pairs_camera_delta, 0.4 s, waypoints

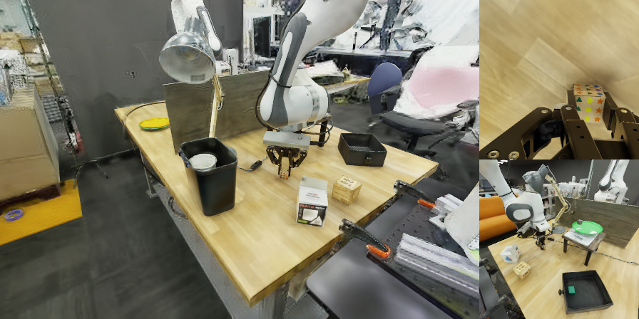R 160 42 834, 3 87 50, -94 -15 31, 30. Camera 479, -2 -87 -50

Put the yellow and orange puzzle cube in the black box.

position x=+6 y=-9 z=-2 rotation rx=+0.1 ry=-0.3 rz=+0.0 grip=-30
